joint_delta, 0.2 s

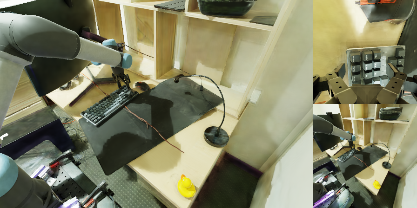R joints -167 -42 75 -119 -103 13, 694 241 45, 0 -23 -97, 0 -97 23, 77. Camera 106 -467 668, 61 45 -65, 60 -80 0

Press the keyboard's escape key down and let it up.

R500488496512500499501
